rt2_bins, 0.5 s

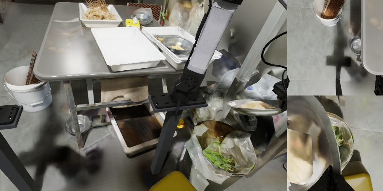R -160 -593 92, 11 -32 -94, -99 -12 -8, 4. L 279 357 313, 46 0 -89, 0 -100 0, 94. Camera -414 -17 427, 72 -27 -64, -25 -96 12

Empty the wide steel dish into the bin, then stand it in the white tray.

0 101 127 112 117 190 128 255 128 128 128 128 128 128 0
